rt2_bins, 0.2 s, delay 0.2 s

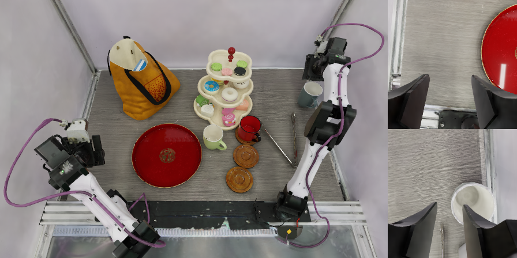R 539 -472 169, 64 -8 -76, -12 -99 0, 36. L 162 379 213, 76 7 -65, 10 -100 0, 60. Camera -176 13 961, 50 2 -87, 1 -100 -2

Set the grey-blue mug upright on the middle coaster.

0 128 128 128 128 128 128 150 128 128 128 128 128 128 77
